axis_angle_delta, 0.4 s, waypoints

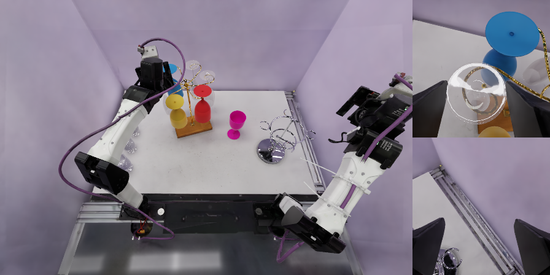R 251 -500 419, 77 -58 -26, -60 -80 -1, 85. L 476 215 353, 92 19 -33, 23 -97 7, 70. Camera -110 11 858, 51 0 -86, 0 -100 0

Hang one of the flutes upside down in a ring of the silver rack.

right position: 0.0 0.0 0.0; rotation: 0.58 -0.61 -0.55 0.4; gripper: 8.5
left position: -0.4 0.0 2.1; rotation: 0.70 0.69 0.17 1.1; gripper: 5.8
